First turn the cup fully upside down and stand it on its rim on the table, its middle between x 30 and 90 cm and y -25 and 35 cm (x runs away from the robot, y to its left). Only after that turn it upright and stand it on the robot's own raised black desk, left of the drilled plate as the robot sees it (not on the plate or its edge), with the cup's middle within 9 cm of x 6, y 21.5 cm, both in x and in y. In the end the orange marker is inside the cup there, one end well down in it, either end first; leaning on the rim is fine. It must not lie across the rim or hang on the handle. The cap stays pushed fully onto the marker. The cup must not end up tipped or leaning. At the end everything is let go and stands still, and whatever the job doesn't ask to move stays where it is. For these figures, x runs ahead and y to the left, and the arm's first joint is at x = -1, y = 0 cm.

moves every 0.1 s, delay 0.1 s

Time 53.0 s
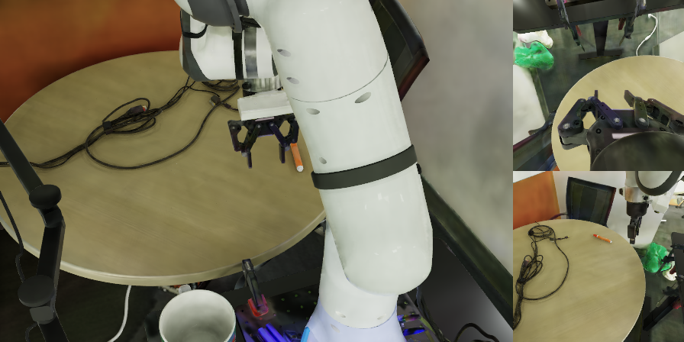C541 R510695476507598483402504480064e504553397

R516517544508500501500e485520528
R518520547509501502500
R516518539507500502500
R517520540507500501500
R516521542508500501500
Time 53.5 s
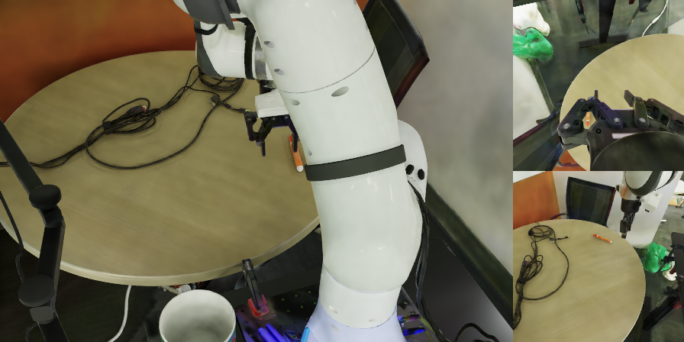C541 R517699491504600495402503483064e502557406

R518524546508500502500
R515523538506500501500
R517525539506500501500
R517526542508500501500
R517528544508500502500
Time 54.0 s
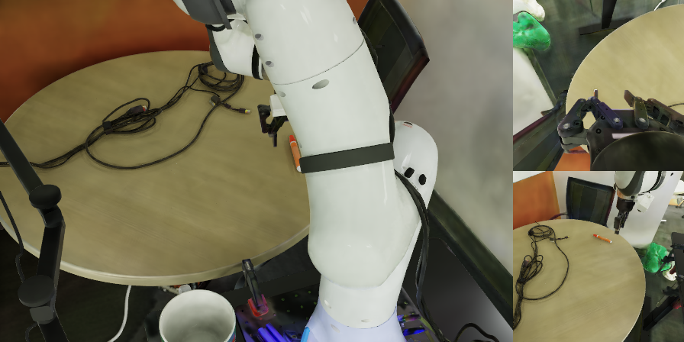C541 R523702503502600504401503485064e502561414

R515527536506500502500
R512529531506500502500
R508530527506499502500
R505531524505499502500
R504530520504499501500
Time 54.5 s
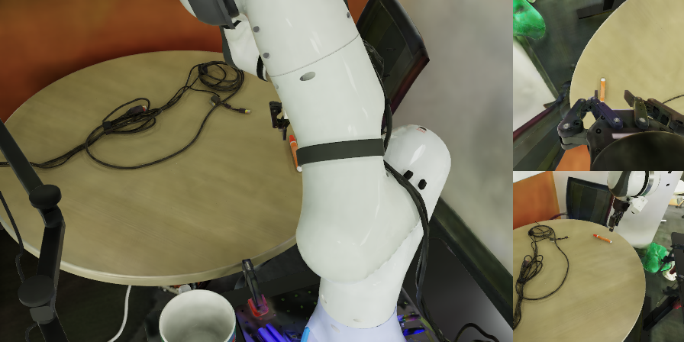C541 R528707514499599514401501487064e503566422

R503528517503499501500
R502526514503499501500
R500525511
R499525509502499501500
R499526508e503517518
